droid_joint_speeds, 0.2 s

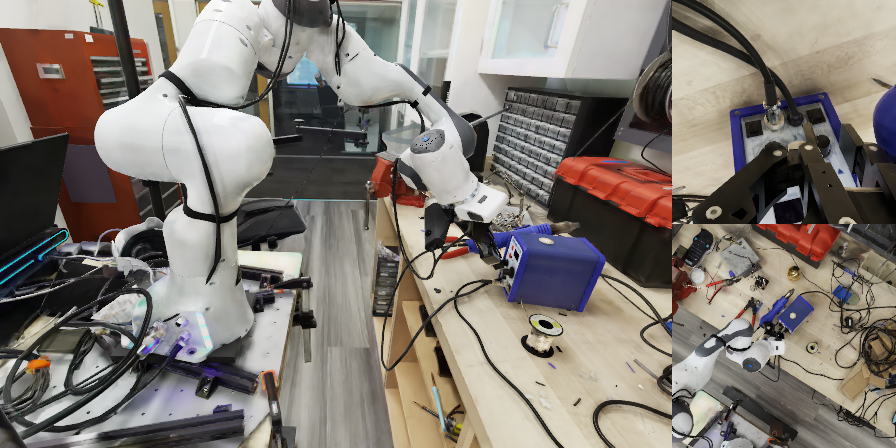R joints 80 48 -56 -123 124 164 -57, 600 158 69, 60 6 -80, 22 95 23, 26. Camera 209 -479 465, 2 90 -44, 100 -1 3

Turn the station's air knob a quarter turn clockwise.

[0.01, 0.01, -0.01, 0.00, -0.01, -0.01, 0.02, 0.71]
